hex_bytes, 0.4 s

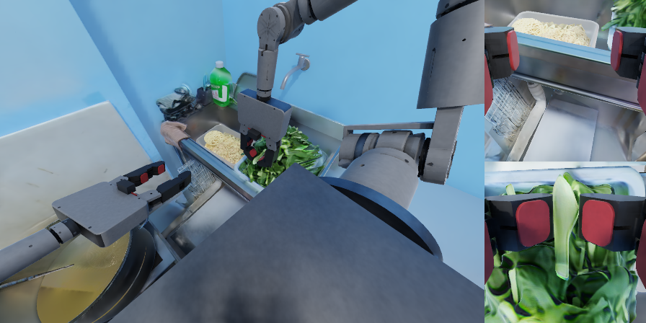R 68 513 440, 1 100 0, -74 1 67, 3. L -256 469 348, 39 42 82, 90 1 -43, 106. Base. Head -42 50. Camera 856, 0 76 65, 100 0 0

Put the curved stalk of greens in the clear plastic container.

7AED0698D6AC9F2CBEFFF8008008008008008000078008007F8800800
